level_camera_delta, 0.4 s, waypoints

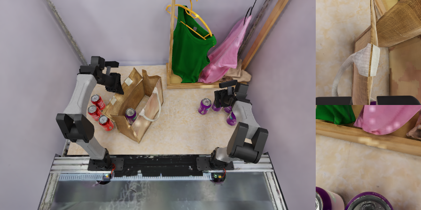R 357 842 503, -16 70 70, 97 -2 24, 62. L -226 730 504, 52 80 31, 83 -39 -40, 3. Camera 942, -3 86 50, 100 3 0

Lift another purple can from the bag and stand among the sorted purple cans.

R498506497498500502483 L500503497498500501497
